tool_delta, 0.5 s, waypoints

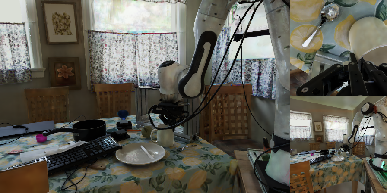R 129 330 956, 11 95 29, -93 -1 37, 7. Camera 416, -1 17 99, 100 3 0

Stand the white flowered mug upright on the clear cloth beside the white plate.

R502498503501500500525
